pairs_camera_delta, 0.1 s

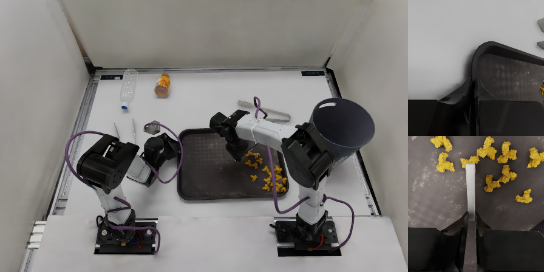R 131 78 996, 34 30 89, 57 69 -45, 8. L -103 31 1063, 30 -53 79, 77 -35 -53, 7. Camera 945, -2 -52 -86

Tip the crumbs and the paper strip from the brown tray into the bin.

R: position x=-9 y=-40 z=+19 rotation rx=+0.3 ry=+2.8 rz=+7.6 grip=-8 | L: position x=+1 y=+3 z=+3 rotation rx=-0.6 ry=-0.1 rz=+0.6 grip=-7
